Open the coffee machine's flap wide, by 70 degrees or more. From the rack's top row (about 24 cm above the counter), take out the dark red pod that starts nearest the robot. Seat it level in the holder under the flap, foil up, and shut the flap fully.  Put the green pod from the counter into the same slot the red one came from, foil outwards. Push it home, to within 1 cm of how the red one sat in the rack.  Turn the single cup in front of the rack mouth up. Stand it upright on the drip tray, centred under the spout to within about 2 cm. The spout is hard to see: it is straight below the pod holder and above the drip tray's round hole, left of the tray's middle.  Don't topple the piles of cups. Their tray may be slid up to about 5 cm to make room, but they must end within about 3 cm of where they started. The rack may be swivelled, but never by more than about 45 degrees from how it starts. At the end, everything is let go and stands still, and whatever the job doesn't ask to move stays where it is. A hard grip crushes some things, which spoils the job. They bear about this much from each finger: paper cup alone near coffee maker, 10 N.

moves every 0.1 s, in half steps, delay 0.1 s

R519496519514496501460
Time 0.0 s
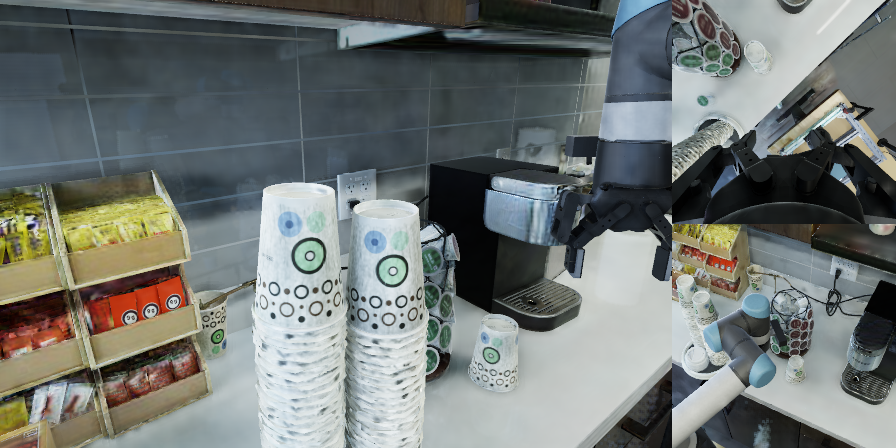C518 R581556354500600496598499482085

R537492538529490501460
R573482571556482504460
R591478590571476506460
R606476607583474506460
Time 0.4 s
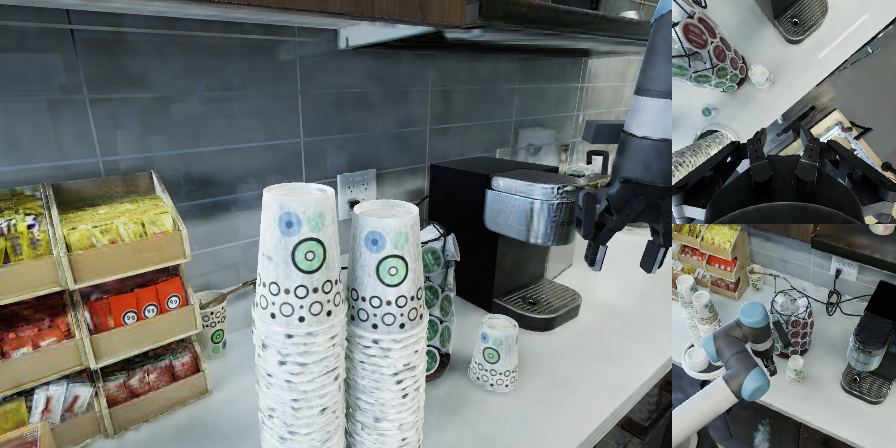C518 R589554363498598519599504490047

R602478612583474506460
R595482620582474505473
R588486624580474506487
R579494628576476506500
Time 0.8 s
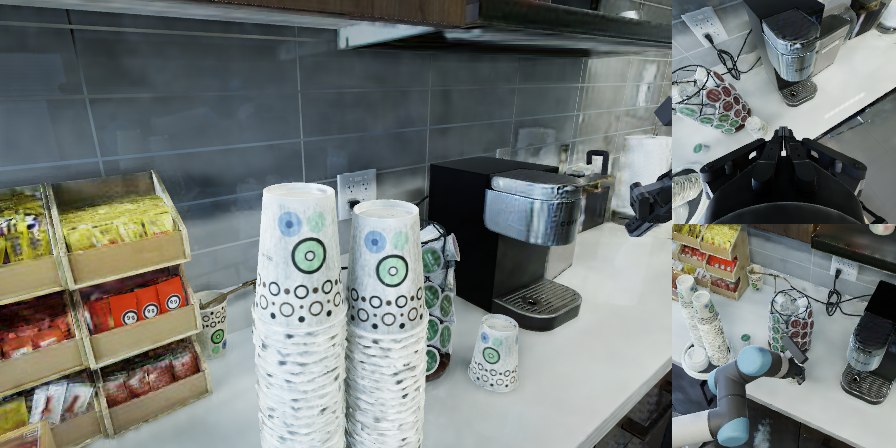C518 R607549384487575565599508510001

R573498629571478506500
R558504617561480505500
R551506605551482504499
R535508574537488503499
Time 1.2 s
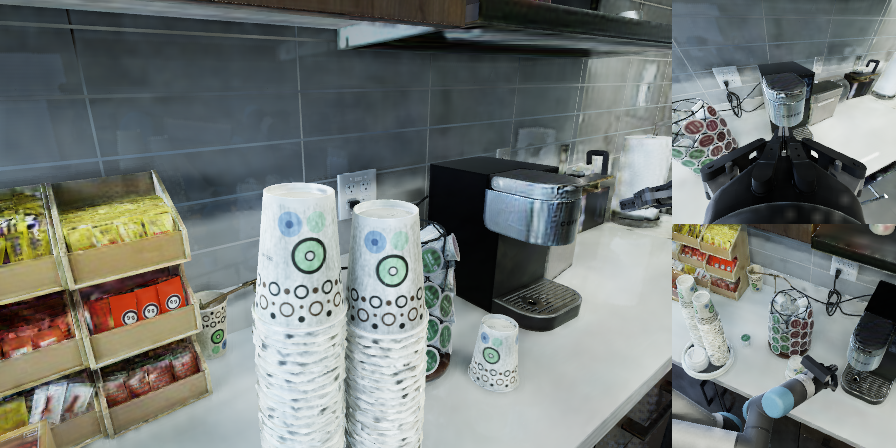C518 R619547407475540588596503526001

R527508556526492505499
R513508525512496504499
R507508512
R502504499
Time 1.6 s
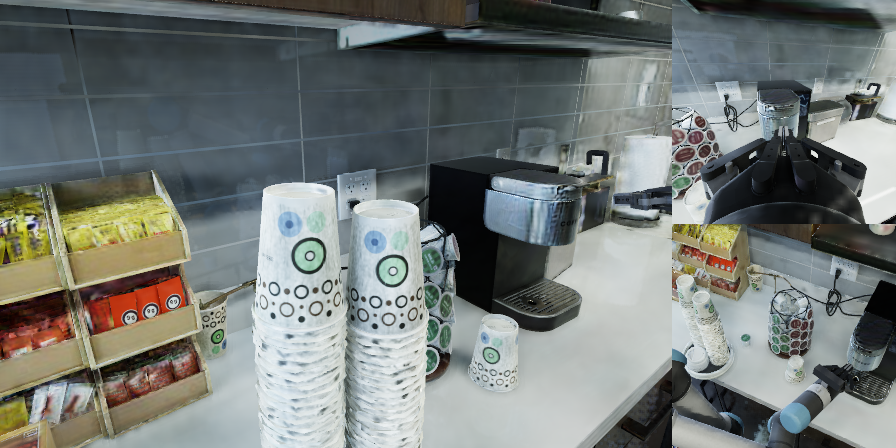C518 R623548416470526592595500532001

R500504500
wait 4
R486506523
R471510545
R459512564500498500499
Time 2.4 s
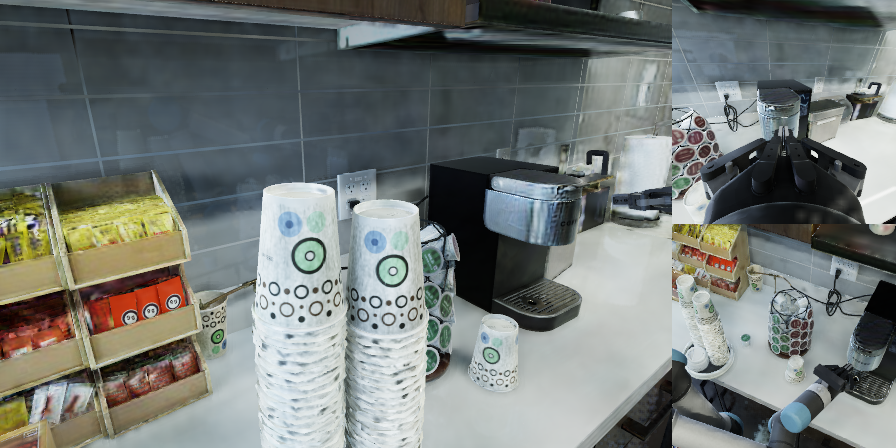C518 R622549418469526592595500532001

R458512567
R468510556
R477508544
R489496525
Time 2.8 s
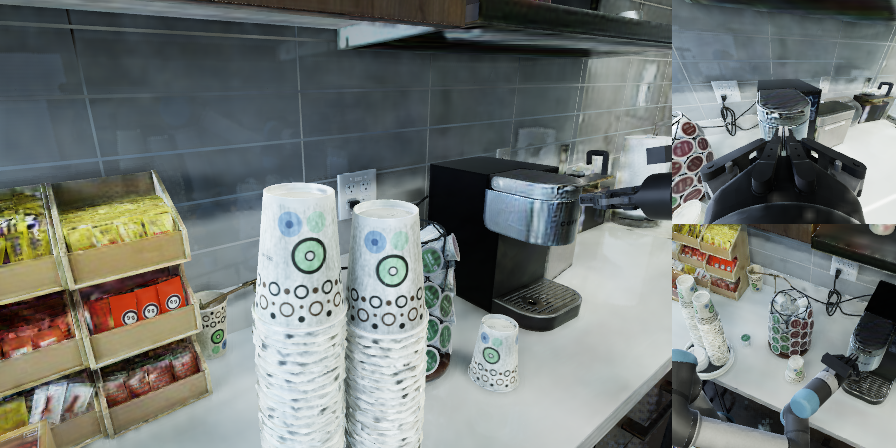C518 R616551429469526591595500532001

R493484516
R497468507
R497458507
R493440509
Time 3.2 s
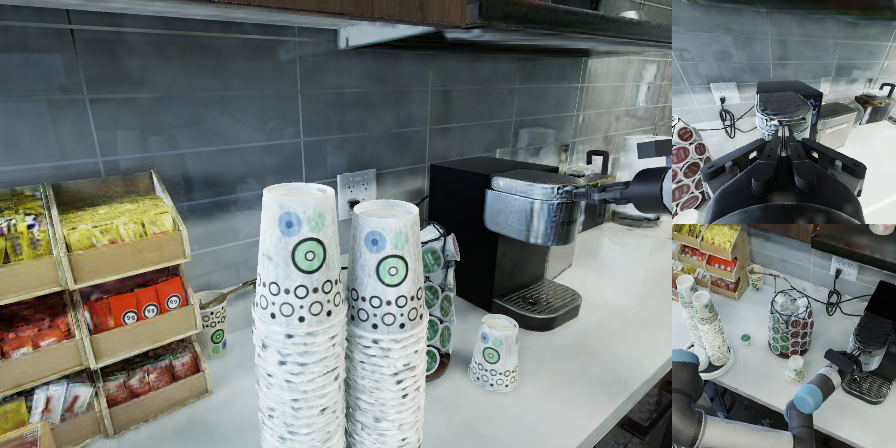C518 R615549431469526591595500532001

R491428512
R486414520
R484408524
R477408532
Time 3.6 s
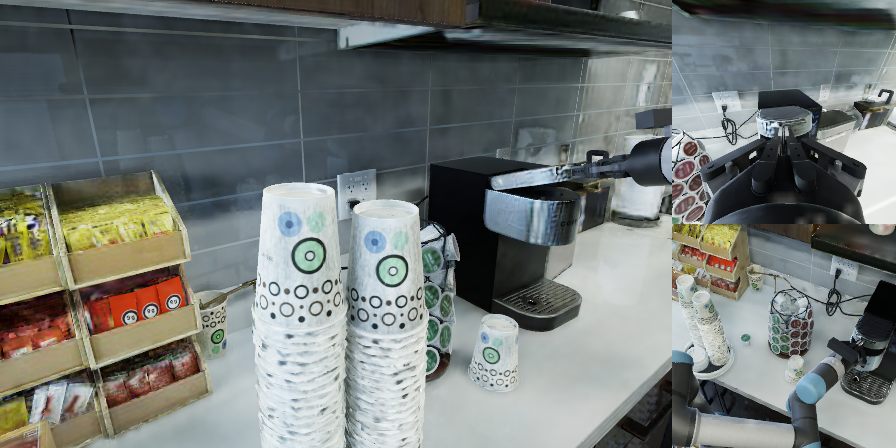C518 R614539434469526591595501532001

R473412537
R466420548
R465426554
R461440563
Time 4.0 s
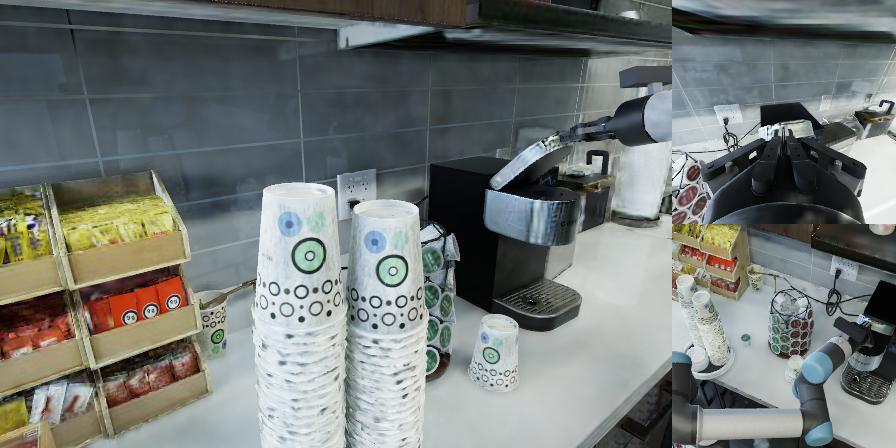C518 R609522442469526591595500532001

R458446567
R456460571
R457468568
R465484558
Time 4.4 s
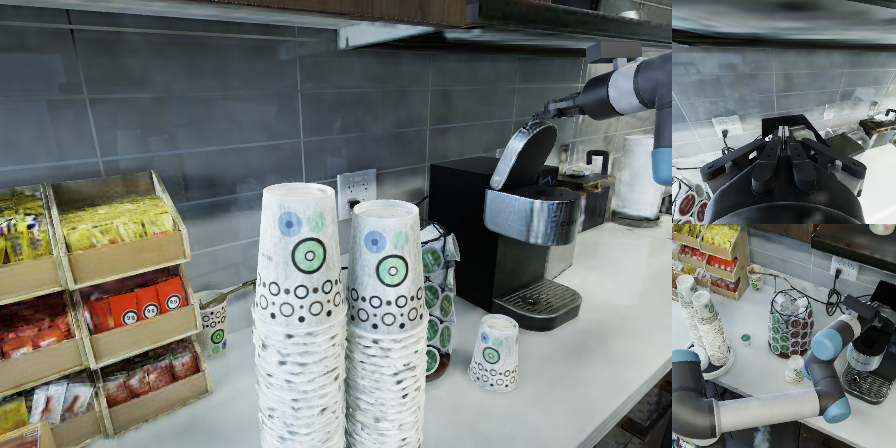C518 R601513454469526591595500532001

R470490548
R483498526
R491498512
hold
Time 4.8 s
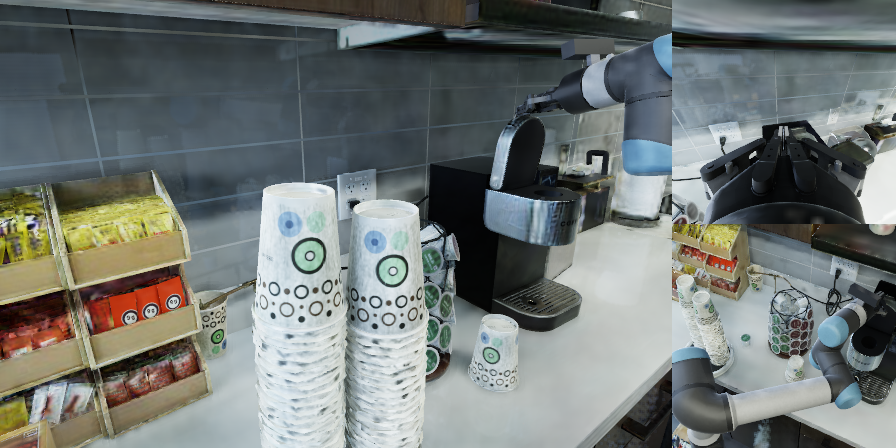C518 R597511461469526591595500532001

hold
R513496478500498500540
R528490453500498500540
R533500408497490495540
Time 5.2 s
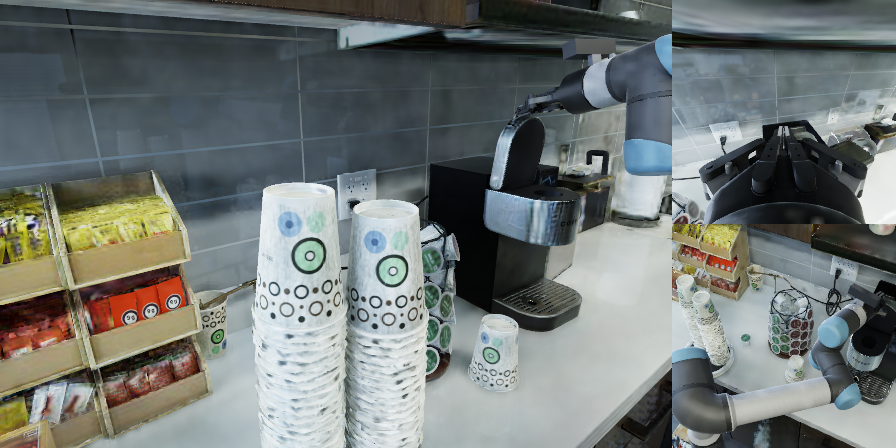C518 R598511459468526591594500533009

R526512377493482492540
R485550369487464487536
R448574382484452484524
R420594394480444479513
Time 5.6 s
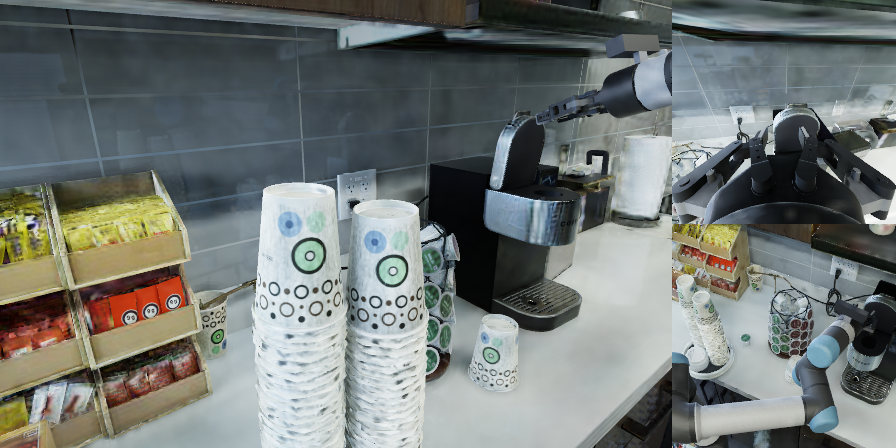C518 R599516439457533584589498546055

R420594394480444479500
R419596397482444478500
R419598397480444479500
R419598399482444478500
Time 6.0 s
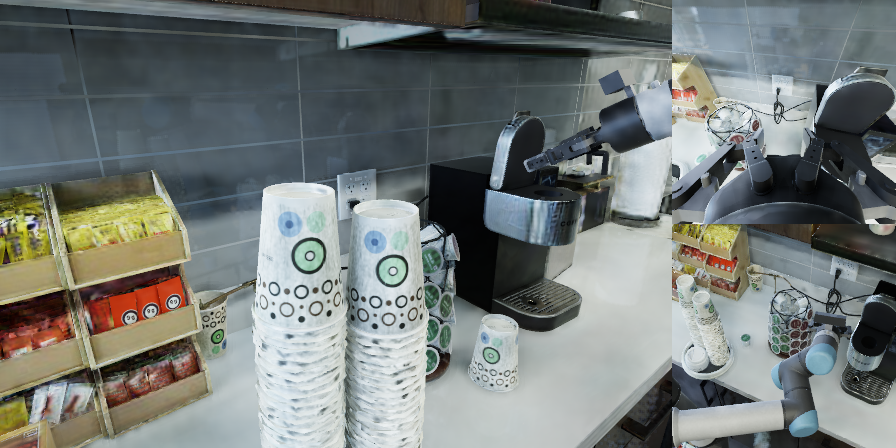C518 R587532423438548563570496571062

R419600399481446481500
R423594430488458484500
R428588454491470489500
R446568488497486495500
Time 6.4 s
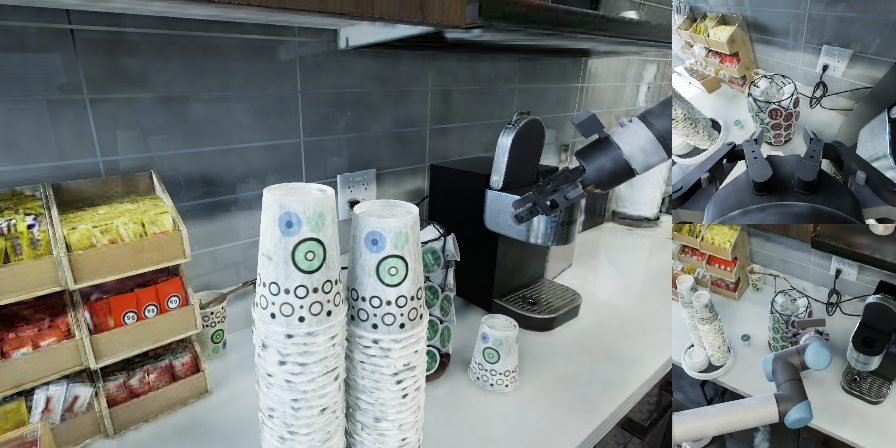C518 R571552405429562532541500591062

R461552500499494498500
R481526507
R490512503
hold
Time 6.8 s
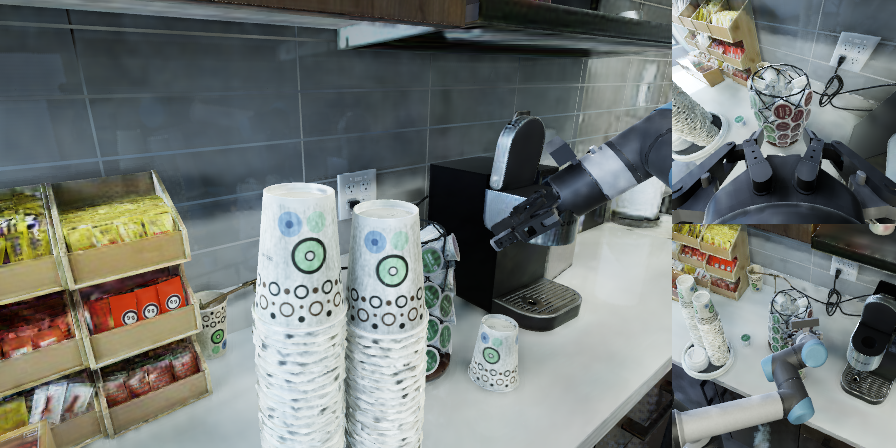C518 R564560405428563529537500593062

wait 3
R483508506
R465516512
R449524519500498500500
R445526521
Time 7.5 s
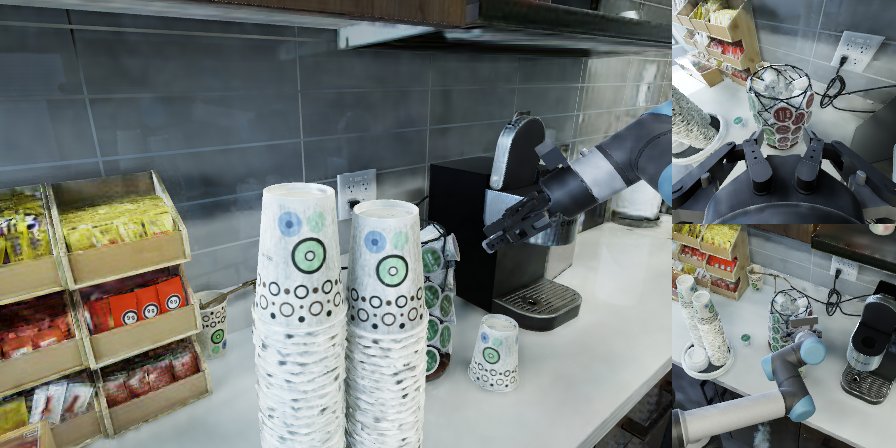C518 R561562406428563529537499593062

R451522520
R460516515498498501500
R471512510
R474510511
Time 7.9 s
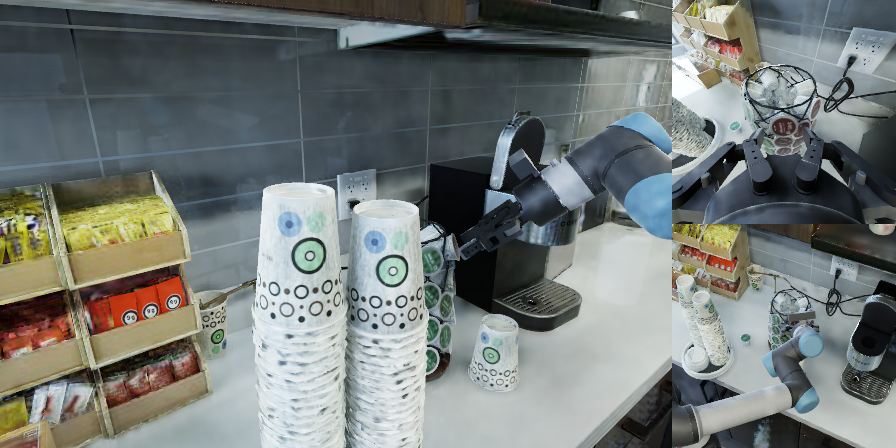C518 R552565409428563528536500593062

R485504507
R493500504
hold
hold
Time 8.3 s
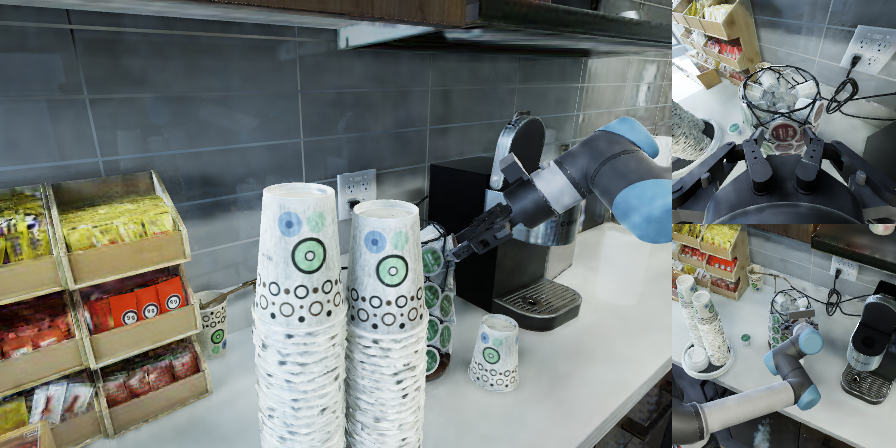C518 R550566410428563527535501594062

R500498500502500499468
R500498500502500499468
R500498500500500500470
R500498500500500500485
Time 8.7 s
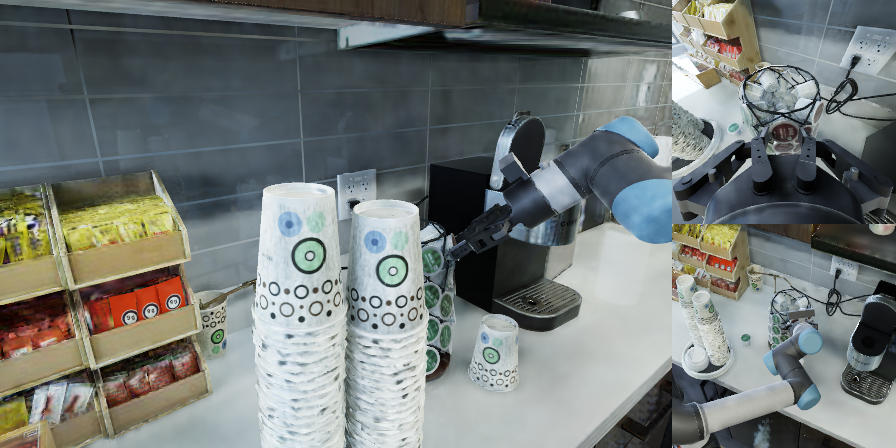C518 R550566410428564527535500594044

R500498500500500500486
R500500500500500500486
R500500500500500500486
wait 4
R516492492
R534486487
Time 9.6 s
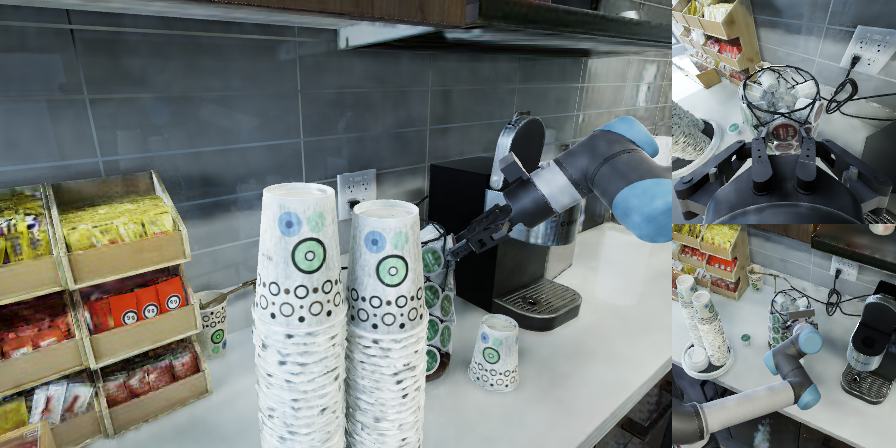C518 R550566410428564527535500594044

R558476479
R569472475
R586452484524484478490
R596432496544468457490
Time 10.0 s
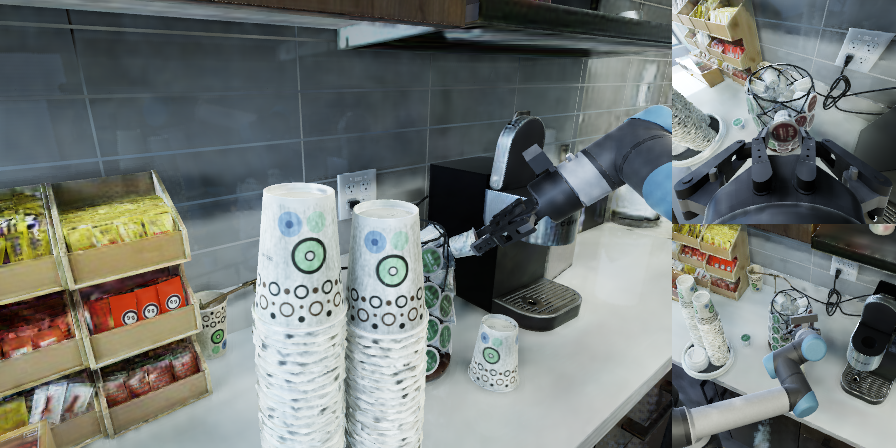C518 R560562407428564527535499594044

R598416511566450435490
R596412517570446430490
R591420532571438427490
R590426542566434430490
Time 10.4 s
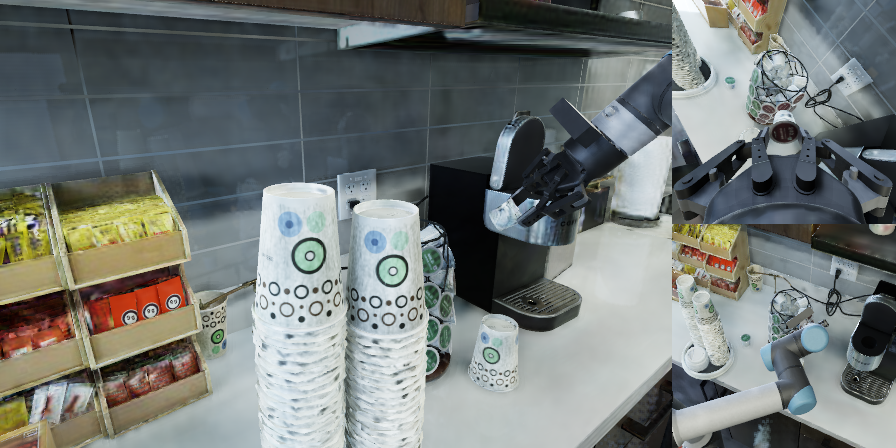C518 R575550408443575534505461592044

R584444559556424429490
R580458571547418430490
R572478590535410430490
R570490601526408431490
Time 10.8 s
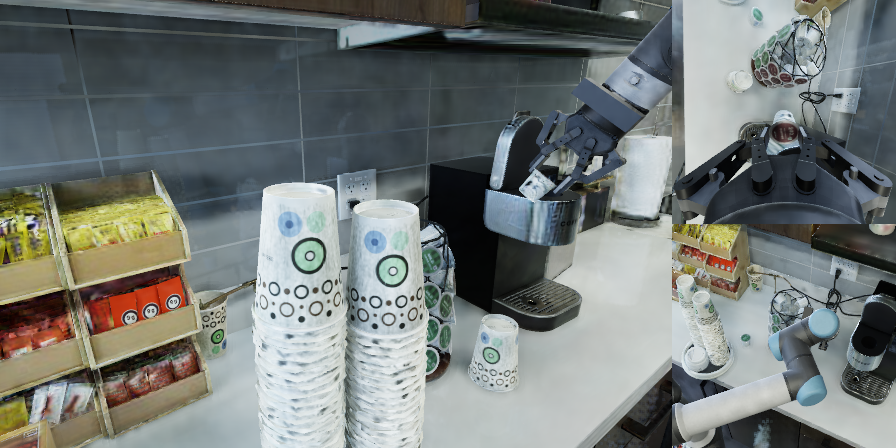C518 R592537419462583542439444555044

R563502609517408431490
R560506611512408430490
R550508598508420439490
R542508586508430446490
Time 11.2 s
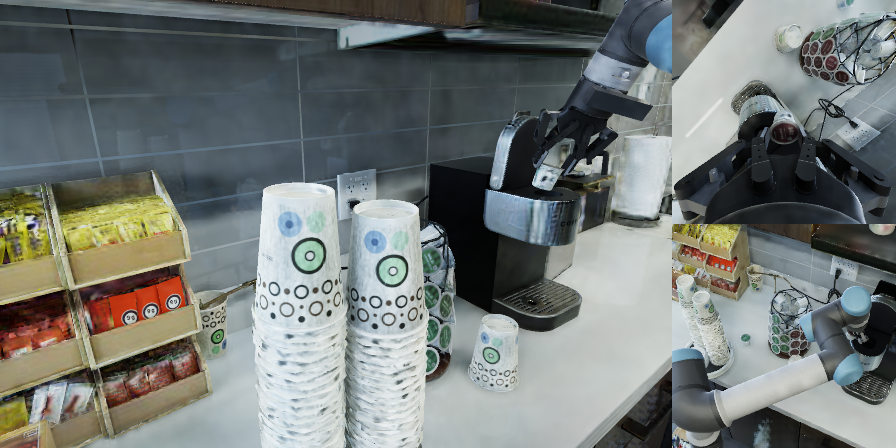C518 R603536439478591534403476503044

R530508561506450464490
R523506547504462472490
R513506522501480486490
R506506510499492494490
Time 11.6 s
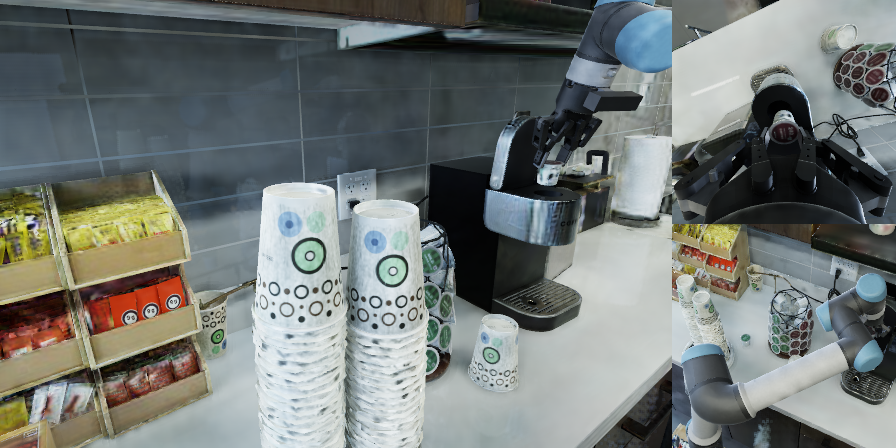C518 R608537449488594533403497474044

R500506500
R500504500
R501504502
R501504502
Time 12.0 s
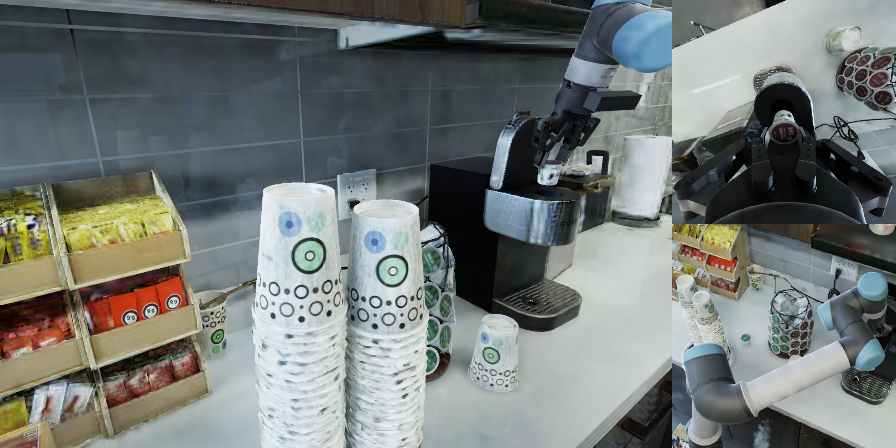C518 R609537450490594533404500471044

hold
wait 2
R504524500496500500490
R508546498489500502490
R508556498489500502490
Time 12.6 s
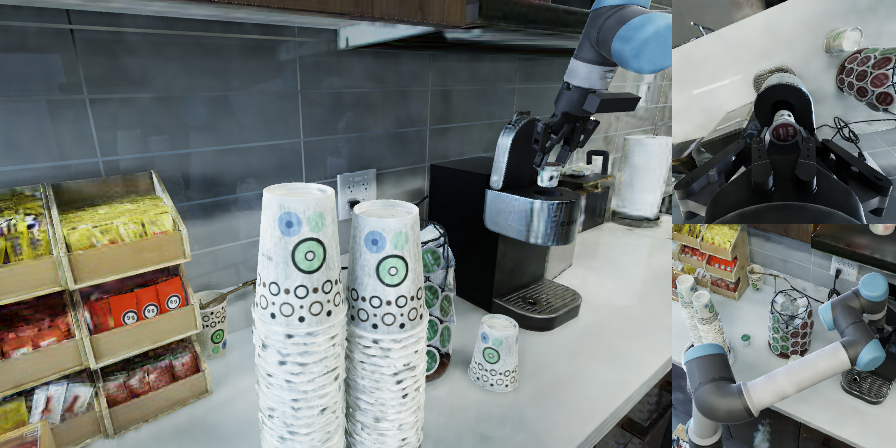C518 R609539450490594531404499471044

R504550500
R500540500
R500532500
R502514499
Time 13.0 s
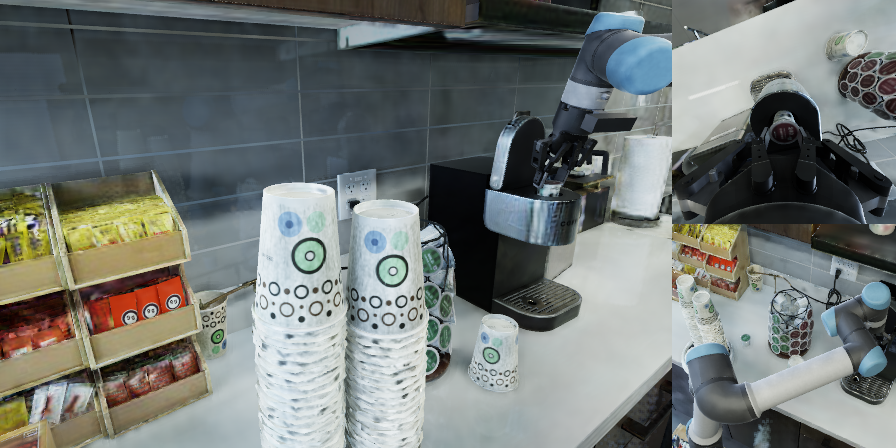C518 R610548450489596527404497471044

hold
R501496497
R499496498
R501496497
hold
R500498500502500499514
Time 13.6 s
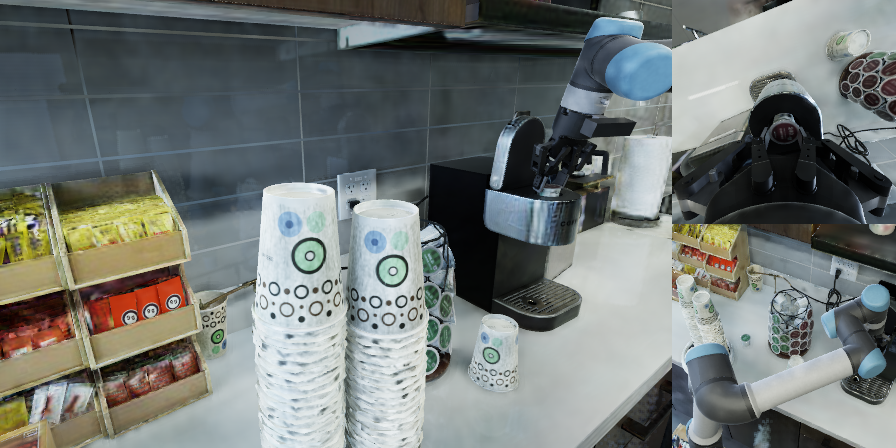C518 R610550450489596527404497471044

R500498500500500500512
R500498500500500500512
hold
hold
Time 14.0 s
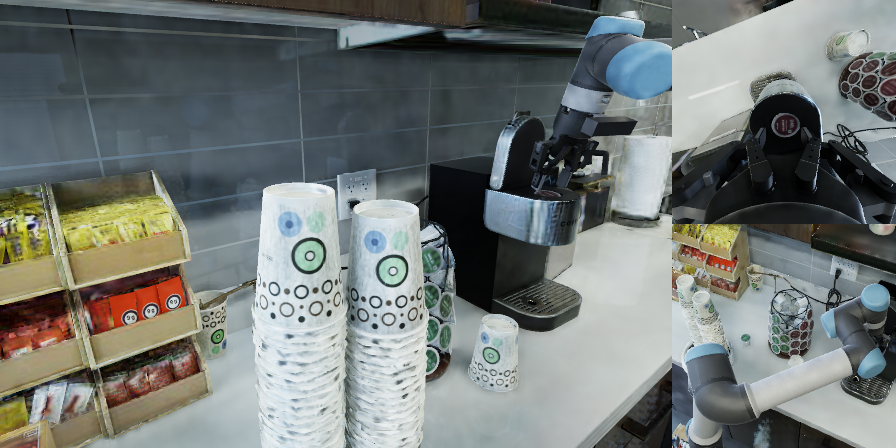C518 R610549450489596528404498471056

hold
hold
R500474500503500501460
R499446498505500501460
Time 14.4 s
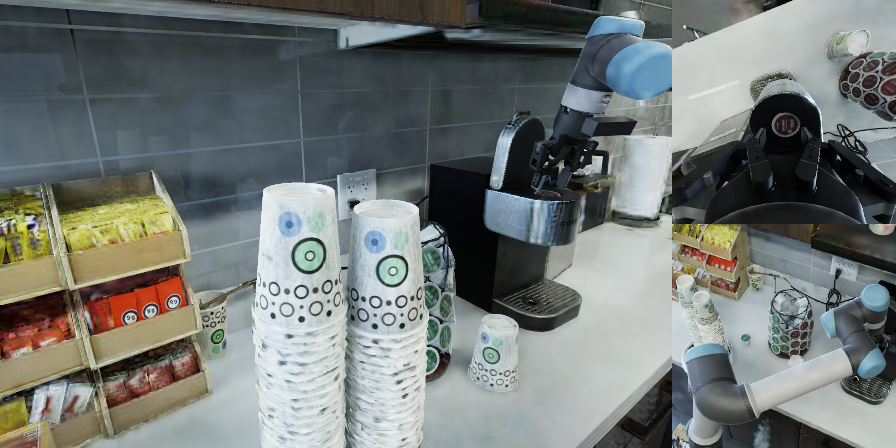C518 R610549450489595528404498471055

R502410492534500510460
R507392484563502516461
R505378485586504523475
R499372494589504524488
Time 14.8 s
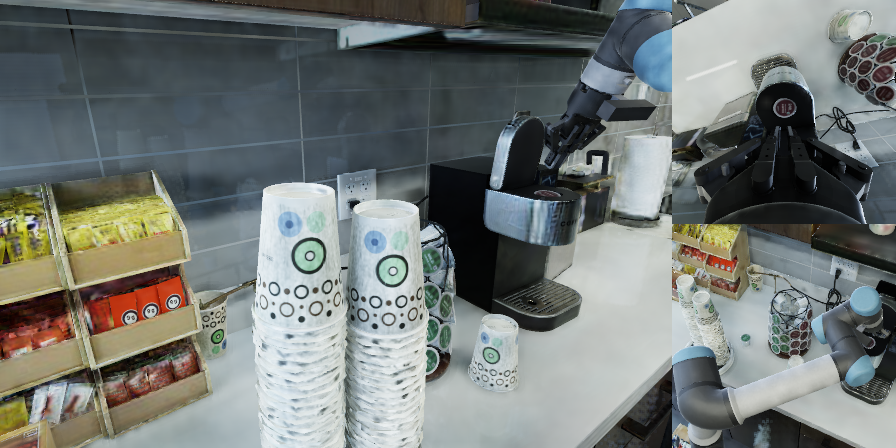C518 R610534449483585551404499471006

R480378533578502521500
R464382564567502518500
R447414595543500514500
R441448600527500510499
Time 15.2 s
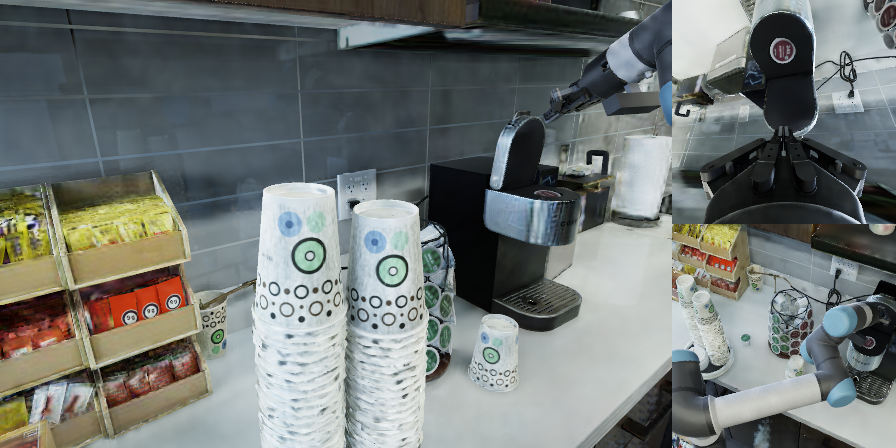C518 R606512455476550583404500472001

R448486589509500504499
R458502570
R479516531
R494522506
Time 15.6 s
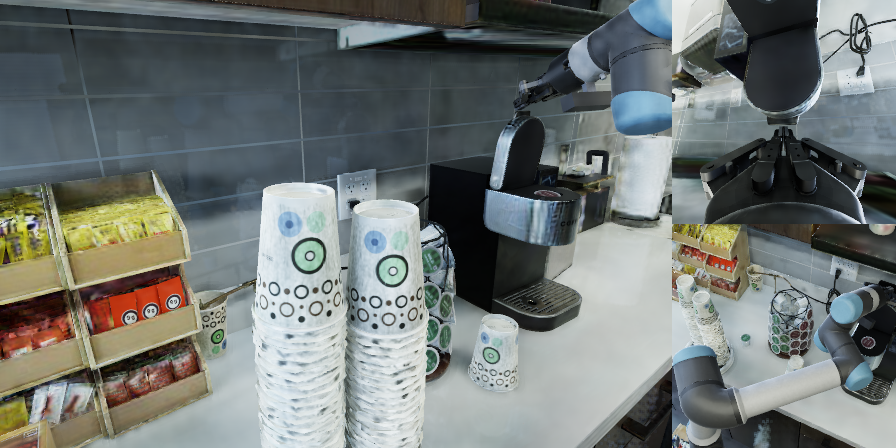C518 R598508468475542587404500472001

R513518478
R522510466
R530516449
R537522438
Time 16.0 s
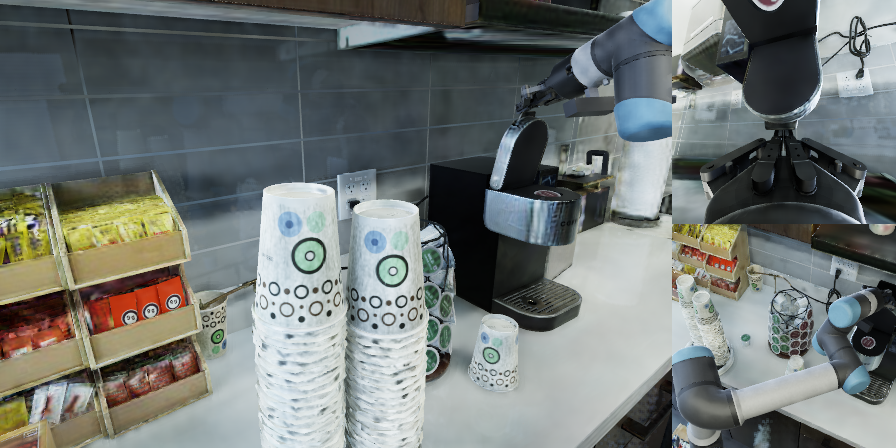C518 R600510466475542587404500472001

R546536428
R548546425
R546560426
R542568430
